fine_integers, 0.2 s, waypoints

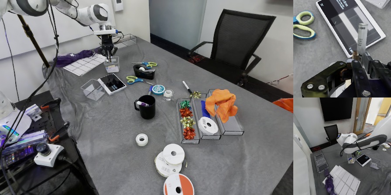R 584 209 107, -31 -48 -82, -85 53 1, 13. Camera 265 -714 605, 40 62 -67, 81 -59 -6
58356,20858,10685,12492,-22530,3862,1335

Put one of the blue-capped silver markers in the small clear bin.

58660,20884,10544,12387,-22590,3846,21
